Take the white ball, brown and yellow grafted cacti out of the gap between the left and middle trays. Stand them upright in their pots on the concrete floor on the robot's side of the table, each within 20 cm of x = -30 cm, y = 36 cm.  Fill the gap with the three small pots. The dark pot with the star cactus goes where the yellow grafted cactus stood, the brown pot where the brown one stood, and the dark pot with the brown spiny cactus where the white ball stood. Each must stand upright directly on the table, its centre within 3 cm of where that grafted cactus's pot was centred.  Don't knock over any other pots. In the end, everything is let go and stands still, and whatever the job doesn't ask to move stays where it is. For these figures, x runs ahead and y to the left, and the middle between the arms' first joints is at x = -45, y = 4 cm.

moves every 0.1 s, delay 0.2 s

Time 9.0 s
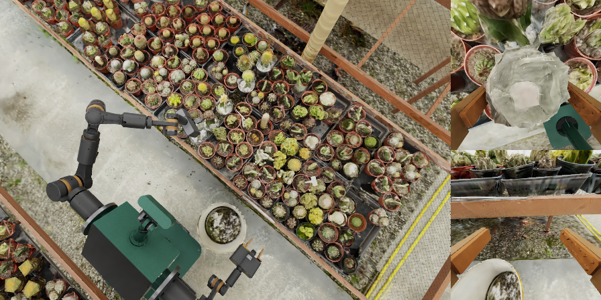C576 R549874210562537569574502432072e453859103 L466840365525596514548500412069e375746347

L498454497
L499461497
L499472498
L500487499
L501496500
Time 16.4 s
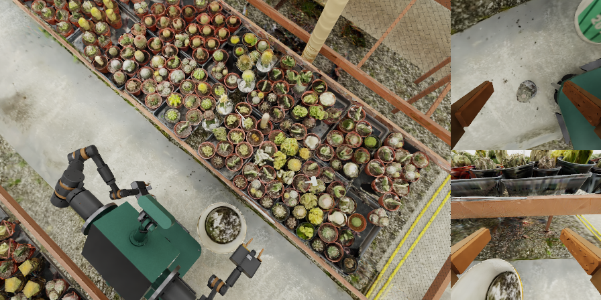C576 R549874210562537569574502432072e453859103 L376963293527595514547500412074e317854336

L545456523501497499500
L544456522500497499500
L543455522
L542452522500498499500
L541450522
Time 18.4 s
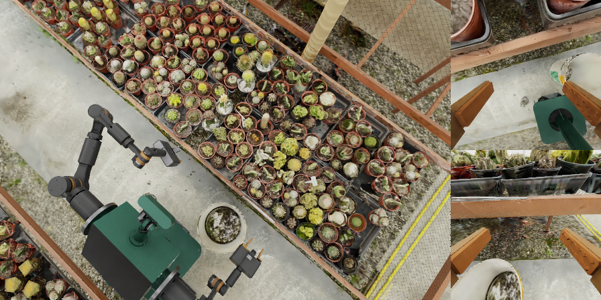C576 R549874210562537569574502432072e453859103 L440854332525595517555500417074e359785365

L534457536501497498500
L536466541501497498500
L538473544502497497500
L538482546502497497500e520486489
L538488548502497498500e525489487
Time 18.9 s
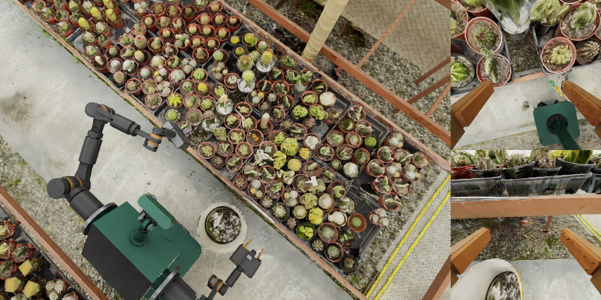C576 R549874210562537569574502432072e453859103 L459831354527594520558500419074e367772360

L537490548502496498500
L537492545502497498500
L527495533501498498500
L519497521
L509499511
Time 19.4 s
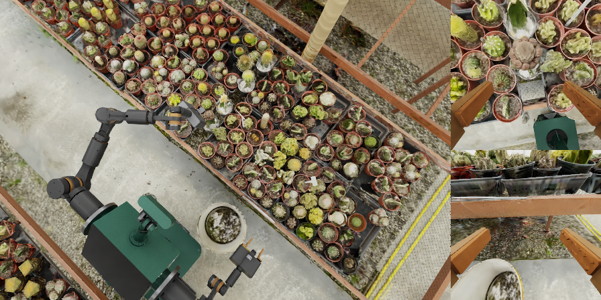C576 R549874210562537569574502432072e453859103 L477825377530592524563500422074e379769354

L503500502
hold
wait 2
L503512502
L506523504
L506526503
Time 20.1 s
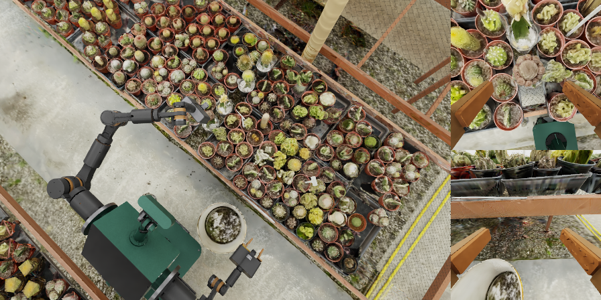C576 R549874210562537569574502432072e453859103 L480826379530592524563500422074e383770352

L506522503
L505519504
L505517504
L504516503
L504515503
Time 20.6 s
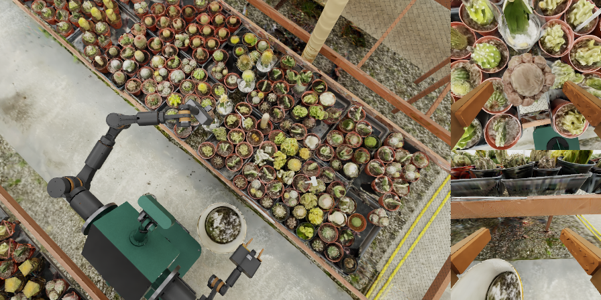C576 R549874210562537569574502432072e453859103 L483837381530593523563499422074e386776351

L502509502500499500460
L500503500500499500460
L500500500500500500460
L500500500500500500460
L500500500500500500460
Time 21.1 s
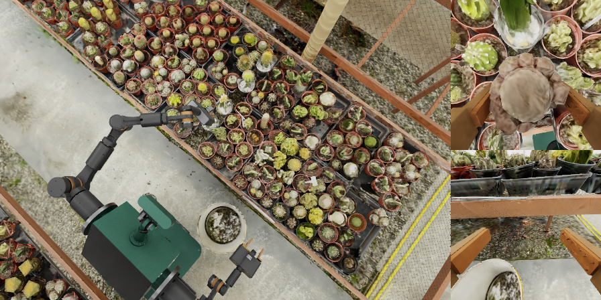C576 R549874210562537569574502432072e453859103 L484842382530592524563499423058e387779350

L500500500500500500460
L500490501
L499480501
L499468499
L499460498
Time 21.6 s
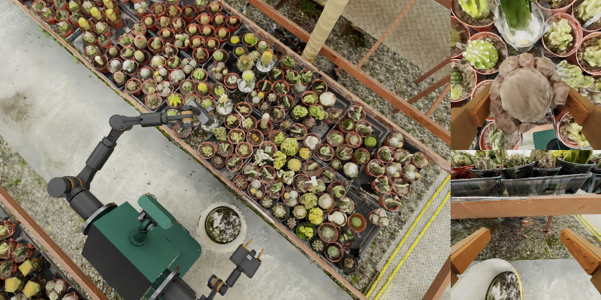C576 R549874210562537569574502432072e453859103 L484839382529593523563499423058e388777350

L499458499
L499460499
L500470499
L501479499
L500490499
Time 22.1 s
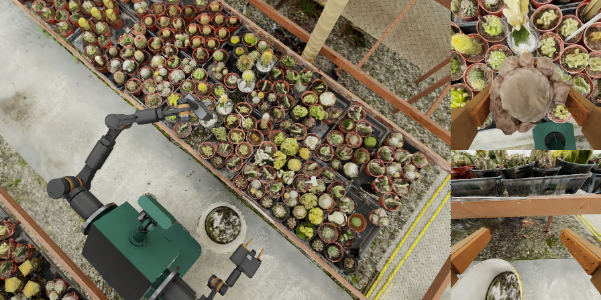C576 R549874210562537569574502432072e453859103 L483820382529593523563500423058e388769348

L500496500
hold
hold
L491500489
L483500477
L472500466500502500490
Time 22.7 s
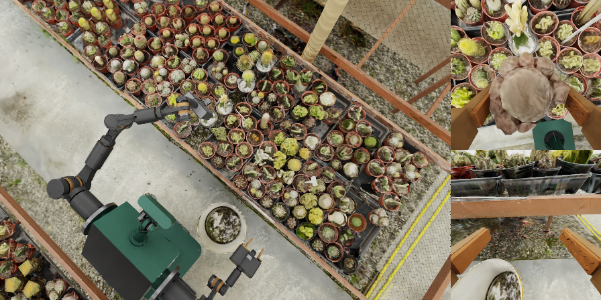C576 R549874210562537569574502432072e453859103 L482818379529593523563500423058e385766349

L464500458
L461501454500502500490
L461500454501502500490
L461500453501502500490
L461500453500502499490e473487506
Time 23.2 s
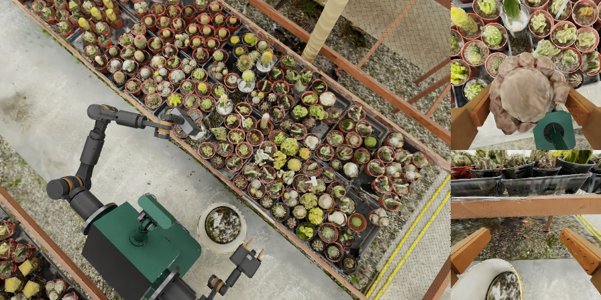C576 R549874210562537569574502432072e453859103 L466819359530593523561500421058e370763357

L461501453500503499490e476485503
L461500454
L462507455500502500490
L463513456
L469532469
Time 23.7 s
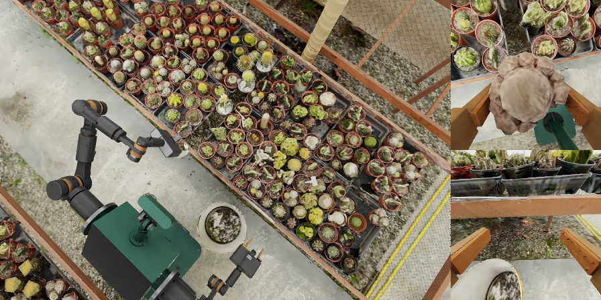C576 R549874210562537569574502432072e453859103 L443820331531593522558500419058e359759360

L477548481
L483559492e501528509
L488563500e501533509
L490564504
L490564502
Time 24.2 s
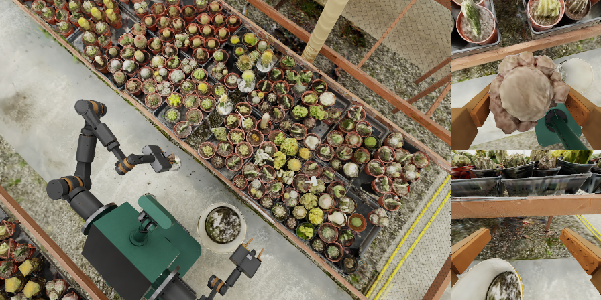C576 R549874210562537569574502432072e453859103 L432841322532592522557500418058e357767363

L489564501
L489564501
L488565501
L488565500
L486564498
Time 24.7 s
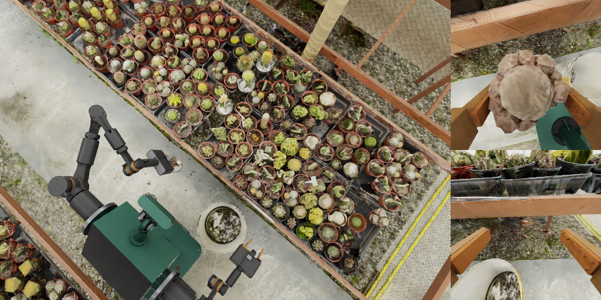C576 R549874210562537569574502432072e453859103 L428873324532592522557500418058e356791366

L484564496e492542494
L483563493e492540492
L482562493
L480562489
L479561487
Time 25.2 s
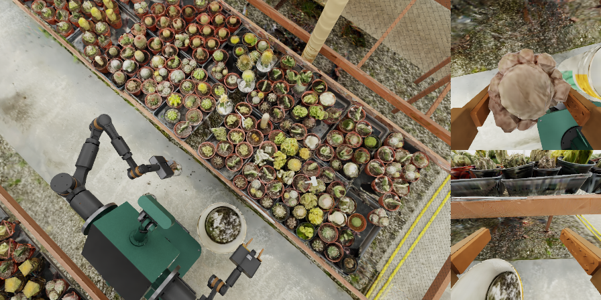C576 R549874210562537569574502432072e453859103 L421909323532592522558500418058e350816362

L478559484
L476558483
L474557481
L473556479
L473555476
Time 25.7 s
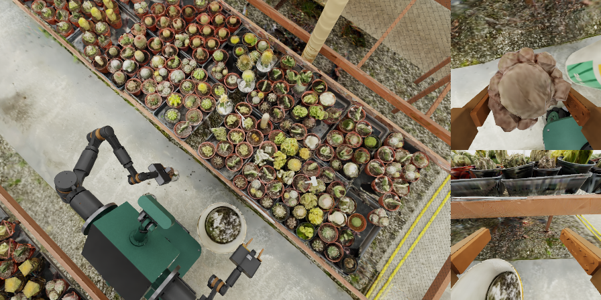C576 R549874210562537569574502432072e453859103 L410940317532592523558500419058e344836353

L472554475
L472553475
L472553474
L473553474
L473553474
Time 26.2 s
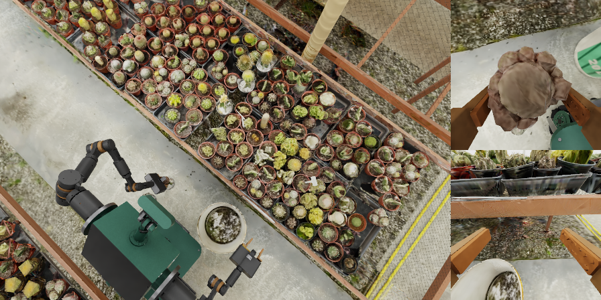C576 R549874210562537569574502432072e453859103 L397968305532592522558499419058e340853339

L474554476
L476555477
L484555484
L492555491
L497542495
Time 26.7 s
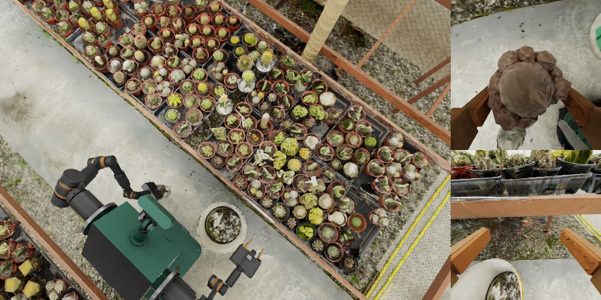C576 R549874210562537569574502432072e453859103 L386994295532592522558499419058e339866321

L500529497
L501521496
L500516497
L500509499500500500515
L500504498500500500515e492503486
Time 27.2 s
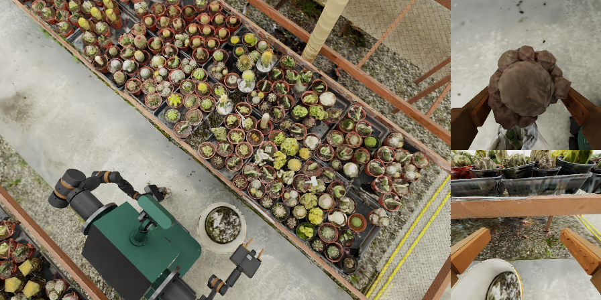C576 R549874210562537569574502432072e453859103 L385999294531592522559499419058e342874302

L500501499500500500513e491502491
L497501499
hold
hold
hold
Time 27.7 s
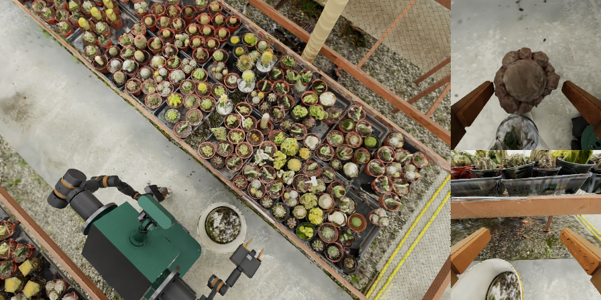C576 R549874210562537569574502432072e453859103 L385999293532592522558499419072e340874299

hold
L500486500
L500471500
L501455504
L503444505
L512441511501499499500
L519443516
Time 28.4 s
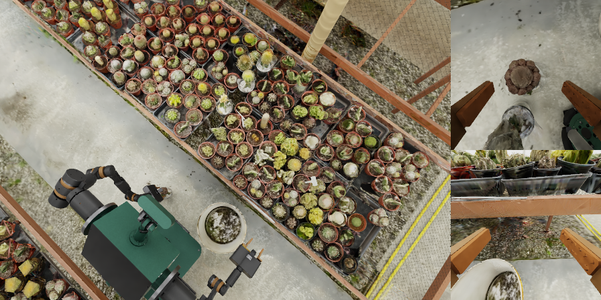C576 R549874210562537569574502432072e453859103 L386996292532592522558499418072e335869314

L526446520501499498500
L531448522501498497500
L532450523502498498500
L533449522502499498500
L534449522501499497500
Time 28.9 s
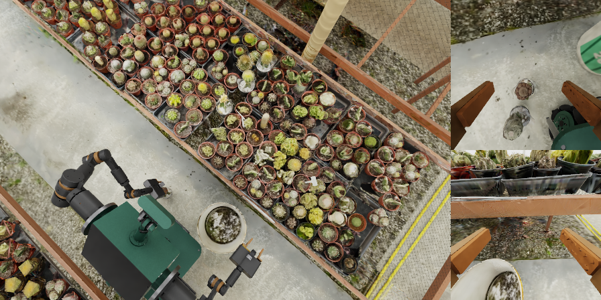C576 R549874210562537569574502432072e453859103 L399968302533591525560500420072e333859333

L533449523501499497500
L532448523502499498500
L532448522502499498500
L532447520502499497500
L530445520502499497500
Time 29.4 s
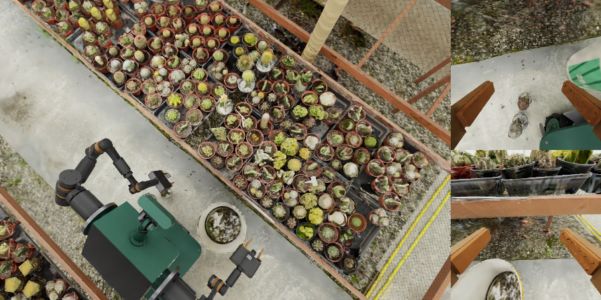C576 R549874210562537569574502432072e453859103 L413944312536589527561500421072e338849343

L528444518e519471521
L527443518501500498500e520468521
L526441518502500497500
L524441516502500497500
L522440515
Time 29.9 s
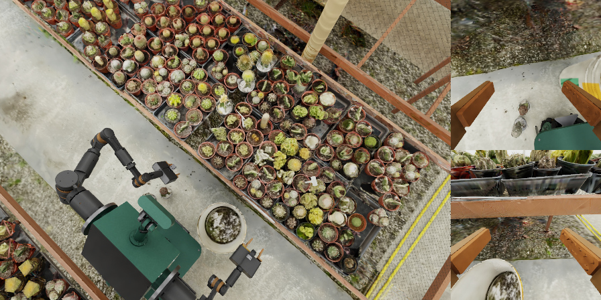C576 R549874210562537569574502432072e453859103 L428912323538587531562500422072e347834354

L520439514
L519438513501500498500
L518437512502500497500
L515437511
L514437510e512450510
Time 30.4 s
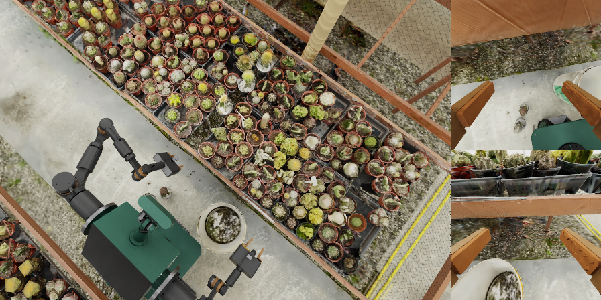C576 R549874210562537569574502432072e453859103 L437881329540586532563500422072e354815361

L515437512502501498500e509447509
L516436514502501497500
L519439518502501497500
L523442523502501497500
L528449530502500497500
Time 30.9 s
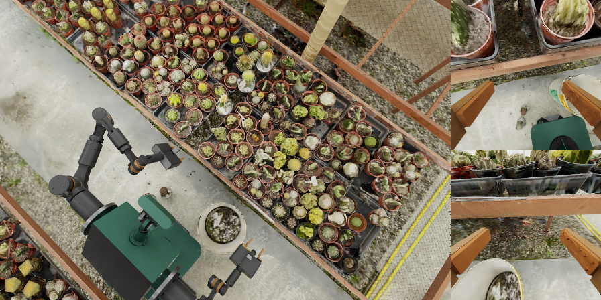C576 R549874210562537569574502432072e453859103 L445849335543584533561500421072e358793365

L531455536503500496500
L534466541503501496500e500476498
L536474545503501496500e503480498
L537483549503500496500
L538490549503500496500
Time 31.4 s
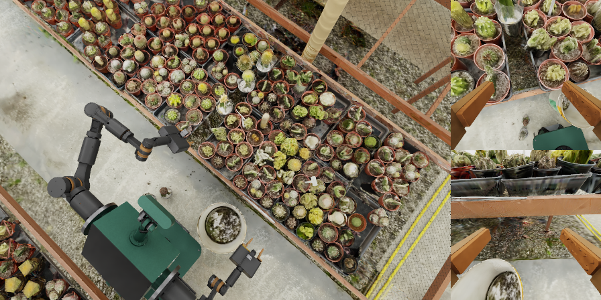C576 R549874210562537569574502432072e453859103 L462829355549580535559500419072e359780364

L537494550503500496500
L537495549503500497500
L537496549503500497500
L538495549502501496500
L536496547502500496500e527497488
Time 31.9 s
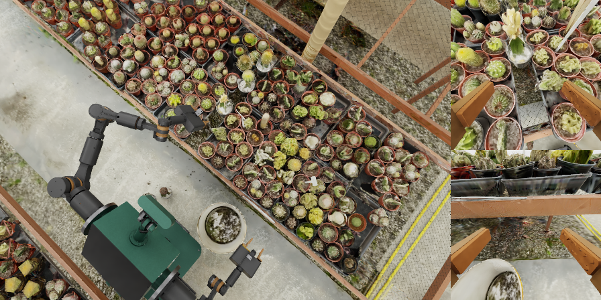C576 R549874210562537569574502432072e453859103 L480825378554575539558500419072e366779362

L535496545503500496500e531497485
L526496534503500498500
L518498522
L509500510
L503500502
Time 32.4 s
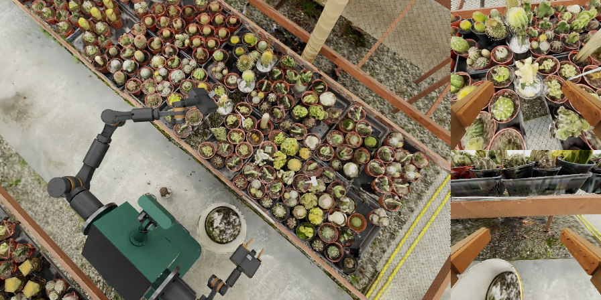C576 R549874210562537569574502432072e453859103 L497823400558570541558500418072e379779356

hold
hold
L505510505
L509519510
L510521510
L511519508
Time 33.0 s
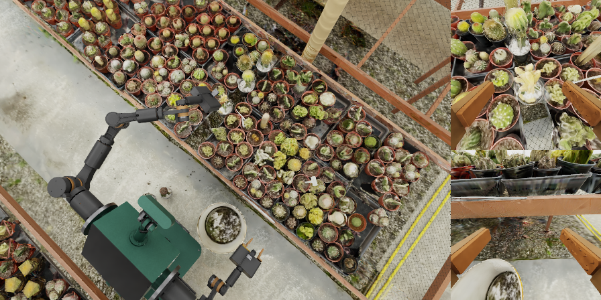C576 R549874210562537569574502432072e453859103 L500826404558570541558500418072e384781353

L510516507
L510514506
L509512505
L509512504
L506507502500501499460
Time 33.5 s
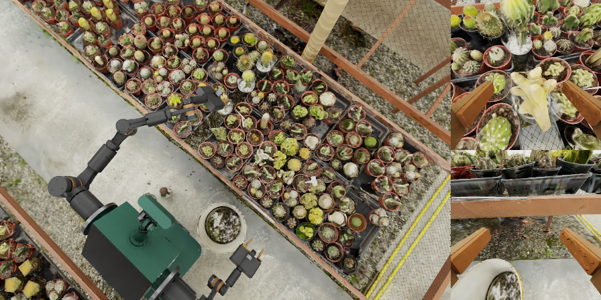C576 R549874210562537569574502432072e453859103 L505834408558570541558500418072e392787347

L502502499500501499460
L499500500500500500460
L500500501500499500460
L500500500500500500460
L500500500500500500460
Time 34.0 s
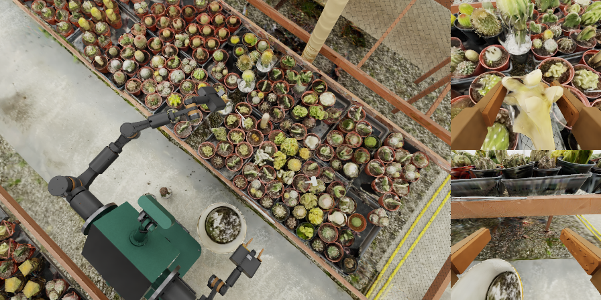C576 R549874210562537569574502432072e453859103 L507836408559570541557500418045e395789345

L500499501500500500460
L499490498
L498480497
L497467496
L497461495
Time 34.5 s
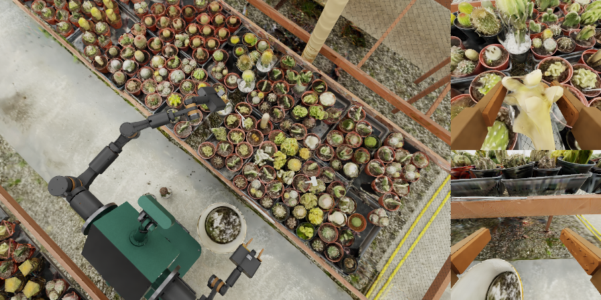C576 R549874210562537569574502432072e453859103 L506835407558570540557500418045e395788345

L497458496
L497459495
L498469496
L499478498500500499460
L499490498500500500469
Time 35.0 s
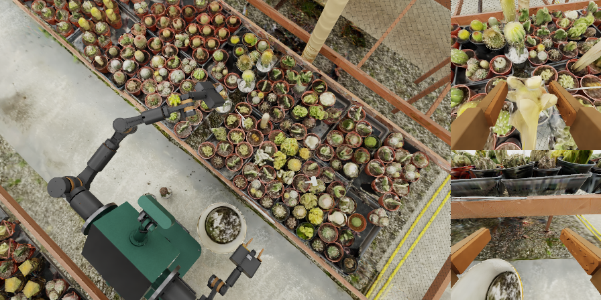C576 R549874210562537569574502432072e453859103 L505813405559570541557500418031e392778346

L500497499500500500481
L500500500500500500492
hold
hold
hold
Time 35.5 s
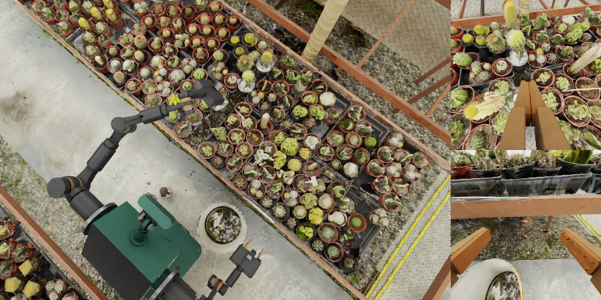C576 R549874210562537569574502432072e453859103 L505811404559570541557500418000e391775347

L496502502497497498540
L492506503495495497540
L487508505493493495540
L485509506491491494540
L484511507491491495540
L484511507491491494531
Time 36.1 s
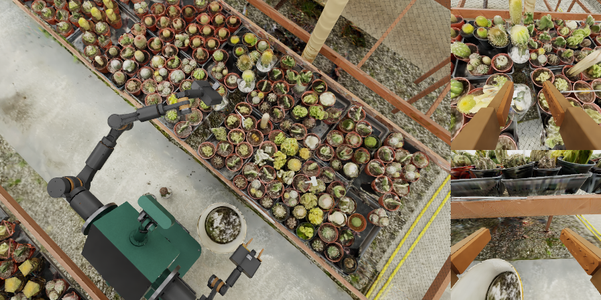C576 R549874210562537569574502432072e453859103 L501814405559570540564489424036e387776351

L484511507491491494520
L484510507491491494508
L485510507490491494500
L484511507490491494500
L484511507491491494500
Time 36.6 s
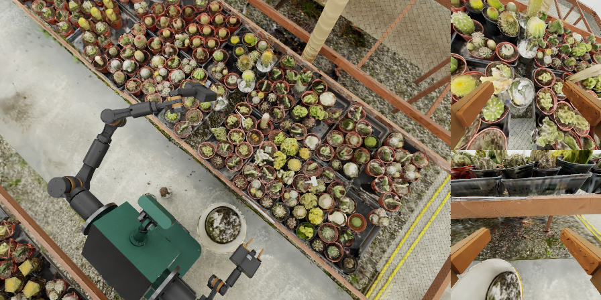C576 R549874210562537569574502432072e453859103 L493819409560570538574469440073e377779357

L484511506491491495500
L484511506491491495500
L485511507491491494500
L485511507491491494500
L484511506491491494500
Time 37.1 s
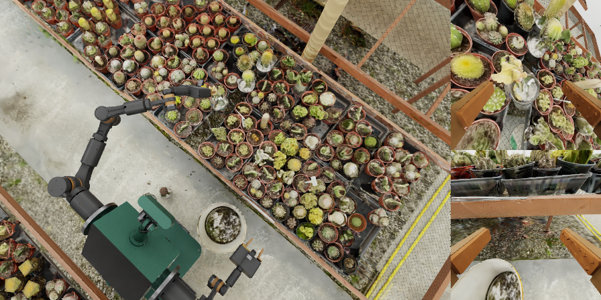C576 R549874210562537569574502432072e453859103 L484825412562570536578450462073e367784362

L488508505493493496500
L491506504495495497500
L496502502497498498500
L499502499
hold
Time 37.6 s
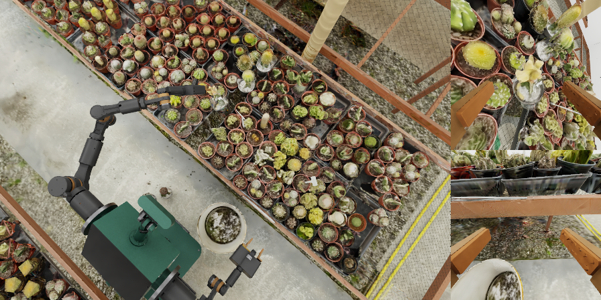C576 R549874210562537569574502432072e453859103 L479828414563569535578442476073e361787364

hold
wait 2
L499500501502502499500
L499500501503505498500
L497501502504508497500
L497500503506510496500
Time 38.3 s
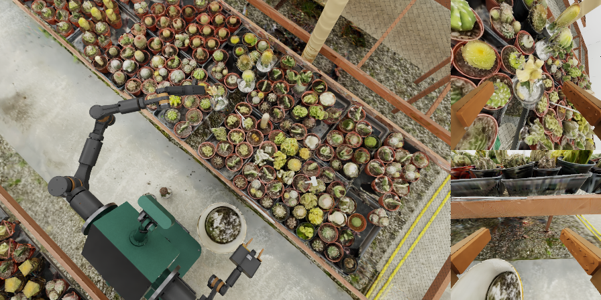C576 R549874210562537569574502432072e453859103 L479828415565568534576441472073e359788365

L496501503506510495500
L496501502505510495500
L496502502505510496500
L497501503505510496500
L497501502504507497500
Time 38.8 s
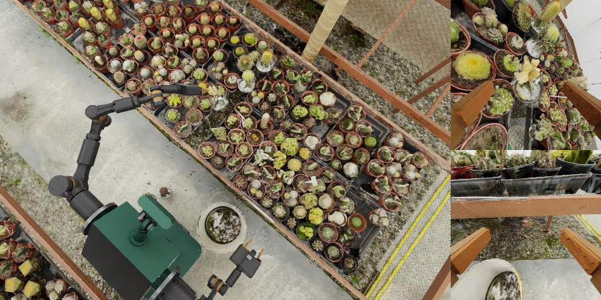C576 R549874210562537569574502432072e453859103 L478828415577558526563439452073e352793366

L498501501503505498500
L499501501501503499500
hold
hold
hold
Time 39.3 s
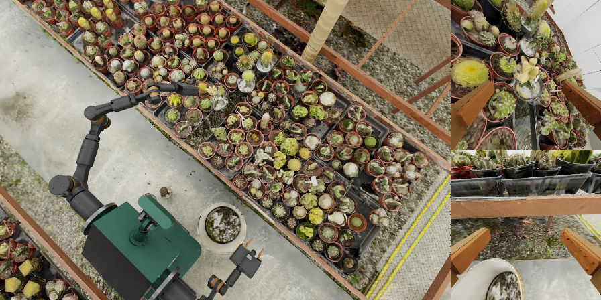C576 R549874210562537569574502432072e453859103 L477828416581554522556439444073e350796367

hold
L509508501
L518515502
L520516502
L518514502501501500500
L516511502
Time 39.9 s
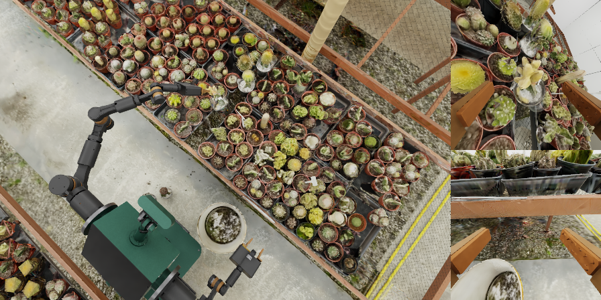C576 R549874210562537569574502432072e453859103 L482833417581554522556439444073e355798365

L514510502
L513509502
L513509502
L508505501499500500460
L502501499499500500460
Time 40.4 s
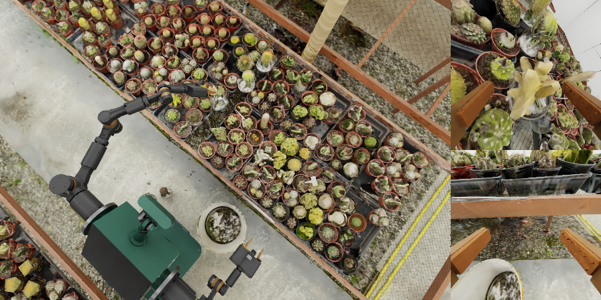C576 R549874210562537569574502432072e453859103 L489838419581554523556440443073e364801362

L500500500500500500460
L500500500500500500460
L500500500500500500460
L500500500500500500460
L500500500500500500460
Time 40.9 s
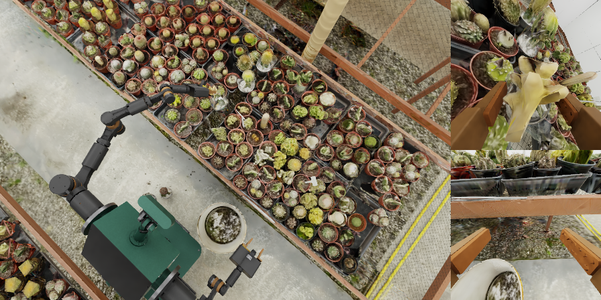C576 R549874210562537569574502432072e453859103 L490838419581554522556439444044e367801361

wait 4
L502497498502500502490
L504494496505501504490
L504492496506501505490
L504491496506501505490
L505491496506501505490
